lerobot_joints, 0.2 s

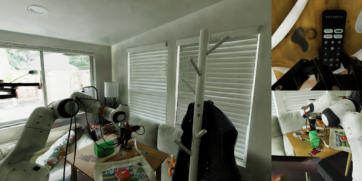R joints 32 31 -27 -93 16 121 -90, 670 109 13, 0 0 -100, -100 -2 0, 38. Camera -34 -735 609, 70 71 -13, 71 -70 0
{"j1.pos": 32.0, "j2.pos": 30.6, "j3.pos": -27.5, "j4.pos": -93.4, "j5.pos": 15.5, "j6.pos": 120.5, "j7.pos": -90.3, "grip.pos": 43}

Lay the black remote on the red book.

{"j1.pos": 31.9, "j2.pos": 25.9, "j3.pos": -29.0, "j4.pos": -93.4, "j5.pos": 13.4, "j6.pos": 116.1, "j7.pos": -90.8, "grip.pos": 0}
